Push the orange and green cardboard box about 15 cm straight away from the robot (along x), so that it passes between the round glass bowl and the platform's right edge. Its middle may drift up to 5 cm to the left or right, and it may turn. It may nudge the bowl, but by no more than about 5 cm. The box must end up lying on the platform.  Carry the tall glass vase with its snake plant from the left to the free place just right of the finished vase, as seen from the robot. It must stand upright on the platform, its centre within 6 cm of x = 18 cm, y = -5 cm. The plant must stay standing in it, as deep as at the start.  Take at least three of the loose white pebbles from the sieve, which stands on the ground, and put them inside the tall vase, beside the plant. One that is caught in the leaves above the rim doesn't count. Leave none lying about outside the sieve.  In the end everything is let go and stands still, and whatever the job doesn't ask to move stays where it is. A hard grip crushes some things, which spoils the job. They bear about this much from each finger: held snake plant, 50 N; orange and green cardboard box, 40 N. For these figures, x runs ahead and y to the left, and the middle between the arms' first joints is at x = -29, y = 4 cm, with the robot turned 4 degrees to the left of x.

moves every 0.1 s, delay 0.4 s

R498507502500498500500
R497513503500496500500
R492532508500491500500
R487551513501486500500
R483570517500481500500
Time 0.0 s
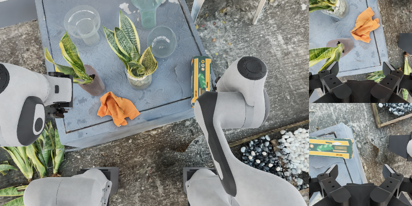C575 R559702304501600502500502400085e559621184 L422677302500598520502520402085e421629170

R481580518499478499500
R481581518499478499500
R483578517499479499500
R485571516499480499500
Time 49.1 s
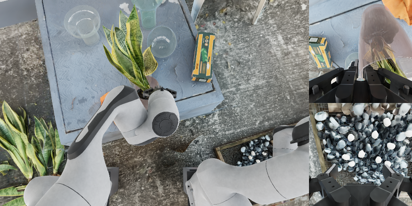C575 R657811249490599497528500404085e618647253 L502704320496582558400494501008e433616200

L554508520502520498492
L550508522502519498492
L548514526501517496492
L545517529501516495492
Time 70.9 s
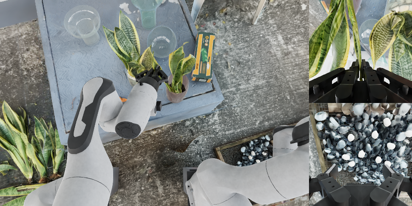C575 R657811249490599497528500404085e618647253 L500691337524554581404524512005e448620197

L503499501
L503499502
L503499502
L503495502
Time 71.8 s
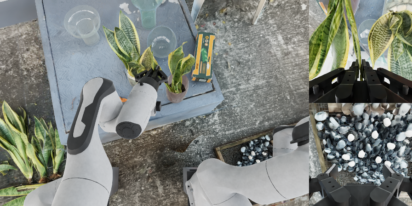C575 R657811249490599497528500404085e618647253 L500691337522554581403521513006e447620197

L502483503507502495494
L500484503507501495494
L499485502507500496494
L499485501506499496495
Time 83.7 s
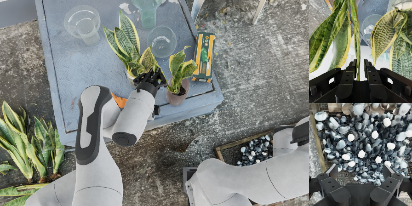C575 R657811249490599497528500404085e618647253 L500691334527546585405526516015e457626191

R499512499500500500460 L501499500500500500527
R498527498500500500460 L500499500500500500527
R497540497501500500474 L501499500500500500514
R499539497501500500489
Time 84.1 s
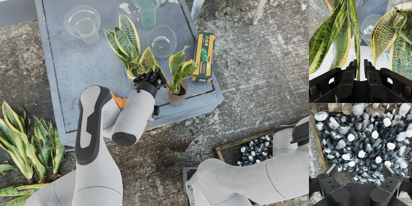C575 R657811249490599497528500404085e618647253 L500691334527546584405525517015e457626191

R501543497 L500498497
R503545497 L499496493
R504542499 L497492485
R504539500 L494490477
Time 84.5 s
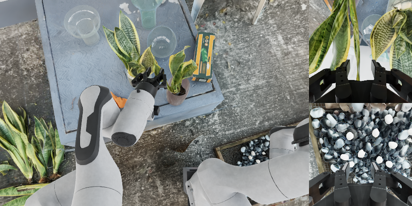C575 R655816248490599496527499404041e621652253 L500691334527546584405525517042e456626191

R504533500 L491488470
R505527501 L489487466
R505520501502497500500 L483488466496500504500
R506515502502497500500 L477488466494501506500
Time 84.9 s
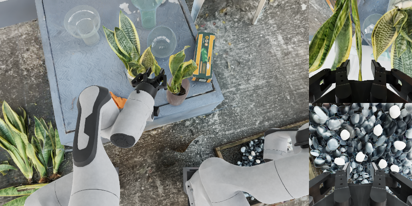C575 R653828247490599496526499403040e627662251 L500689332528546584405525518042e453626189

R506509501502497500500 L472490468489503509500
R506505501 L471494469484506511500
R506503501 L471498470481507512500e381508519
R506502501 L471499469479508512500e396516519
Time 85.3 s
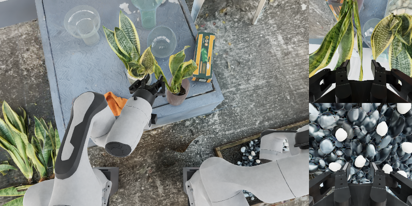C575 R653835247489599496526499403040e630669251 L499687325529549583405525518042e441623184

R505502501 L471492468479508511500
R504502501 L471485468481507510500
R502502500 L478481474487505506500
L480481476489504504500
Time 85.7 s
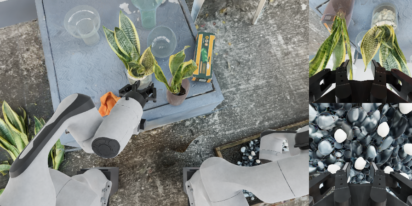C575 R653837247489599496526499403040e631671250 L490686318524563574403515520042e408620187

L483484478489503503500
L484487478489503503500
L488486481491502501500
L490486482492502500500
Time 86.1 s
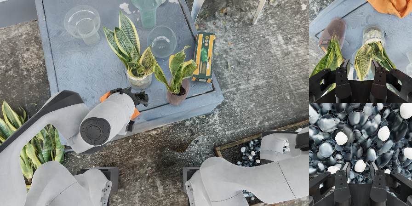C575 R654837247490599497528500404040e632671249 L481688311519581556403504526042e388624193

L492486483493502500500
L492486483493502500500
L493486483493501499500
L495486484494501498500
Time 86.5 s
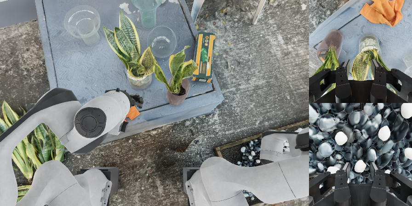C575 R654837247490599498528501404040e632672249 L476688308513588546404499529042e384626194

L495486484495501498500
L495486484495501498500
L497486485496500497500
L499486487497500496500
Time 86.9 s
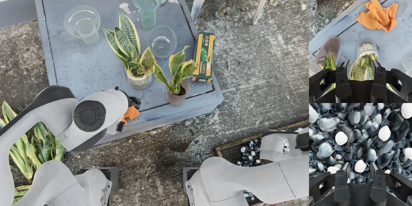C575 R654837247489599498528501404040e632672249 L473688306510591541405497531042e383626195

L500486488498500495500
L501487488498500495500
L501487488498499495500
L501487488498499495500
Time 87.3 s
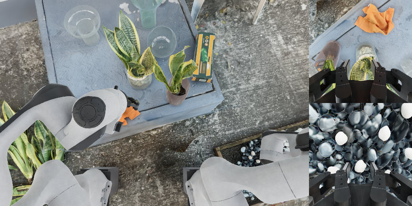C575 R654837247489599498528501404040e632672249 L471688305508593537406495533042e382626196

L500487490499500496500
L499491492500500497500
L499495495
L500500498
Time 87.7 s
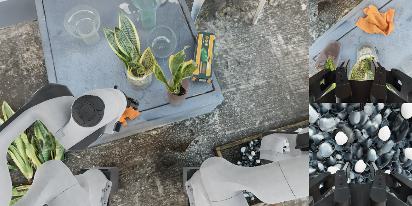C575 R654837247489599498528501404040e632672249 L472687304509593536406497533042e382627196

L501503500
L501505500
L501505500
L501505501
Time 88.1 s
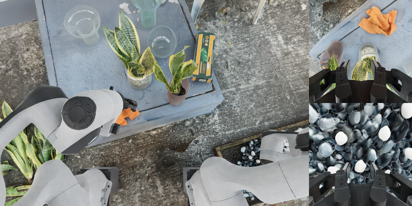C575 R654837247490599498528501404040e632672249 L471683302512593536405500533042e379629194

L501503501
L502502502
L502500502
L502500503
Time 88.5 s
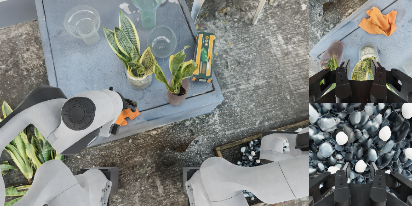C575 R654837247490599498528501404040e632672249 L471684301512593535406500533042e379629194

L501500503
L501500503
L501500503
L500501503
L500501503
L500501502
L499501502
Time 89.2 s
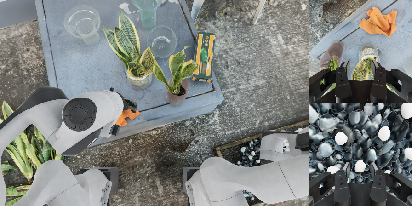C575 R654837247490599497528500404040e632672249 L471684301512593535406500533042e379629194

L499500502
L499499502
L499499501
hold
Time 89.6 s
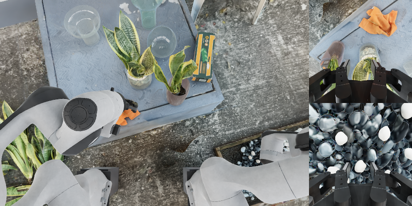C575 R654837247490599497528500404040e632672249 L472684301512593535406500533042e379629194

hold
hold
R500500500500500500460
R500500500500500500460
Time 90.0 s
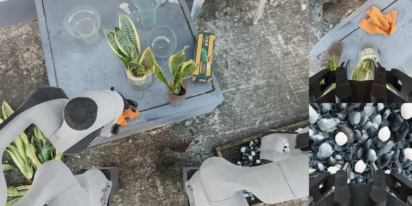C575 R654837247490599497528500404040e632672249 L472685302512593535406500533042e379629194

R500500500500500500463
R500500500500500500478
R499500500500500500479
R499500500500500500479
hold
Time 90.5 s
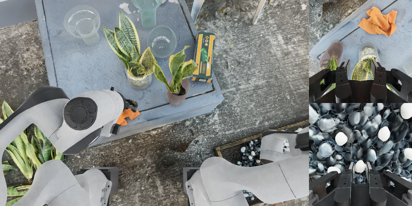C575 R654837247490599497528500404022e632671249 L472685302512593535406500533042e379629194

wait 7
R500494500
R500487500
R499468501
R498451502
R492434508500502501490
R485423514500503503490
R473422525501506505490
R464426533502507506490
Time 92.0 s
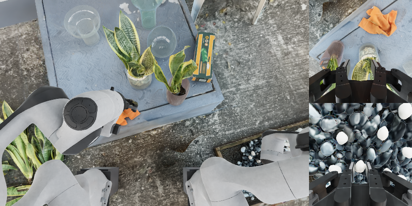C575 R654834247490599497528500404022e630668249 L472684302512593536405500533042e379629194

R457432538502508506490
R453438538502509506490
R452441536502509506490
R453442536502509505490
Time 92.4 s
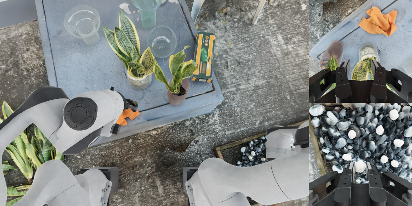C575 R652815252489599498524500403022e620651252 L472684302512593536405500533042e379629194

R453442535502509505490
R453442535502509505490
R452442534503508505490
R452442533503508505490
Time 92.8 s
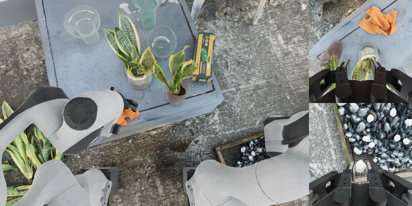C575 R641800263485599500516502401022e605636254 L472684302512593536405500533042e379629194

R451442532503507505490
R451442532503507504490
R450442532503507504490
R449443532503507503490
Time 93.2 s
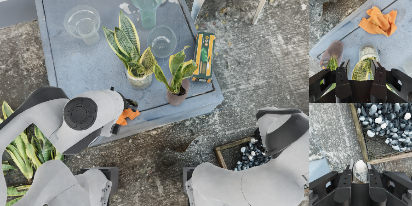C575 R625783276480598503505504400022e587623249 L472684302512593536405500533042e379629194

R448444531503507503490
R448445531503507503490
R447446530502506503490
R447446529502506502490
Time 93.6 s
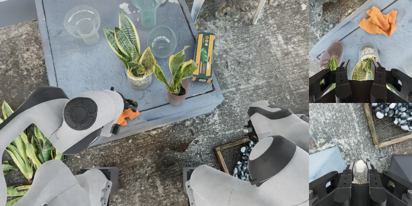C575 R610768286476597507496506400022e572615236 L472684302512593536405500533042e379629194

R447447529502506502490
R446447528503506502490
R445448528503506502490
R443448529503506503490
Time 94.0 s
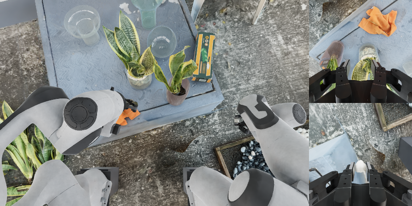C575 R595753296474596511487507401022e561612221 L472684302512593536405500533042e379629194

R442449529503506503490
R441449531503506503490
R446457531503505503490
R450465530502503503490
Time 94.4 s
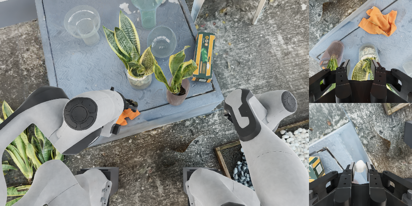C575 R581740304473596513481508402022e553613210 L472684302512593536405500533042e379629194

R454473528502502503490
R468482521501501503490
R468487523500501503490
R467491525500501503490
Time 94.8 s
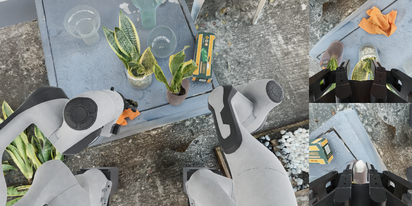C575 R562727313473595517474510404022e548615200 L472684302512593536405500533042e379629194

R465493528
R469495527
R472498527
R477500526
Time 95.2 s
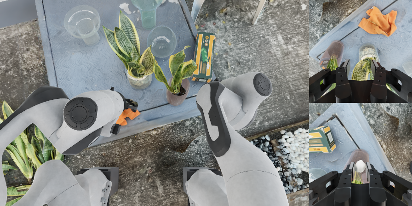C575 R553722317473594519472511405022e547616198 L472684302512593536405500533042e379629194

R479501525
R481501523
R483500521
R484500519
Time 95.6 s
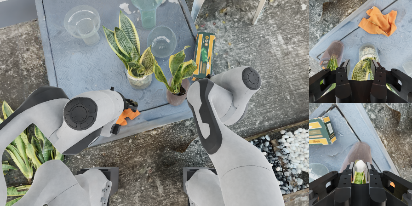C575 R544721321473594519471511405022e548615201 L472684302512593536405500533042e379629194

R485499518
R485499518
R485499518
R487499517
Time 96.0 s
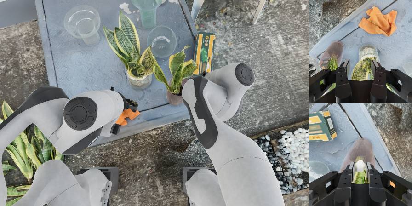C575 R540722324473594519471510405022e548614205 L472684302512593536405500533042e379629194

R489499515
R491499514
R492498513
R492498513
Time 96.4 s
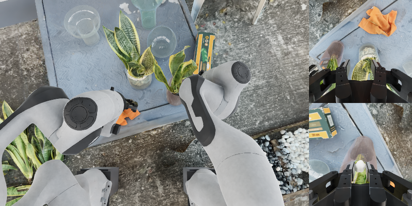C575 R538722326473594519471510405022e548614207 L472684302512593536405500533042e379629194

R492498513
R494499511
R496500508
R499501504
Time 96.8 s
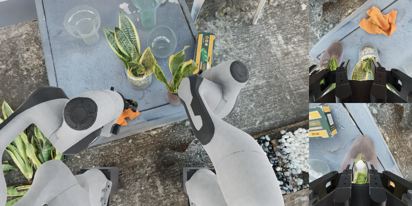C575 R537722327473594518471510405022e549614208 L472684302512593536405500533042e379629194

hold
R502499499
R503498498
R503498498
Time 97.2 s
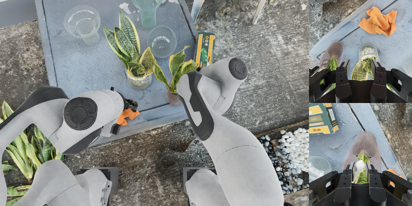C575 R535722330471594519471510405022e549613210 L472684302512593536405500533042e379629194

R503498498
R502498498
R501498498
R501498498
R501498498
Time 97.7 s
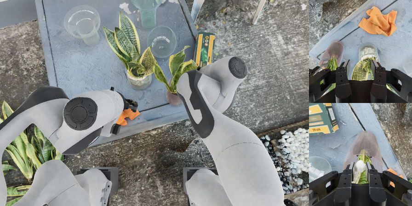C575 R535722330471594519471510405022e549613212 L472684302512593536405500533042e379629194

R501498498
R500499498
R500500497
R500501497
R500501497
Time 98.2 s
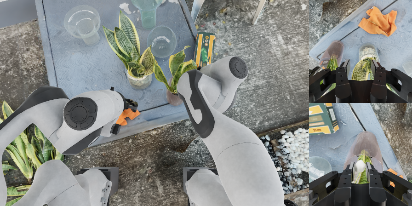C575 R535722330471594519471510405022e549613212 L472684302512593536405500533042e379629194

R501501497
R500501497
R500501497
R500501498
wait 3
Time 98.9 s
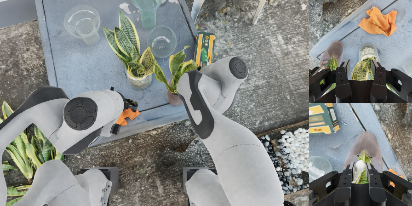C575 R535722330471594519471511405021e549613211 L472684302512593536405500533042e379629194

hold
R499501501
R498503501
R497505501
R496508502
R496511502
R495513504
R495515505501501500490
